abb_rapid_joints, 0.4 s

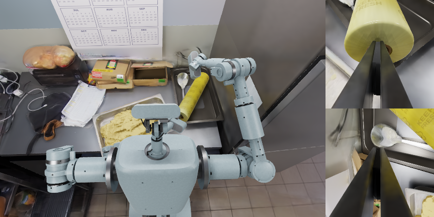R joints 53 103 -73 -69 -33 -24 -53, 728 -221 269, 50 9 -86, -85 -13 -51, 0. L joints 34 105 -11 -91 9 80 -53, 433 -148 135, 65 -41 -64, -53 -85 0, 0. Camera -198 -9 1271, 52 -2 -85, -2 -100 1
T_ROB_R: MoveAbsJ [53.2,103.3,-72.6,-68.9,-33.1,-23.6,-53.4], vmax, fine, tool0;
T_ROB_R: g_MoveTo 0.0;
T_ROB_L: MoveAbsJ [34.2,105.1,-11.4,-90.9,9.2,79.5,-52.8], vmax, fine, tool0;
T_ROB_L: g_MoveTo 0.0;

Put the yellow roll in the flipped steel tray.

T_ROB_R: MoveAbsJ [53.0,102.9,-72.7,-69.3,-33.2,-23.2,-53.6], vmax, fine, tool0;
T_ROB_L: MoveAbsJ [29.8,106.8,-9.5,-86.4,6.0,77.7,-56.4], vmax, fine, tool0;
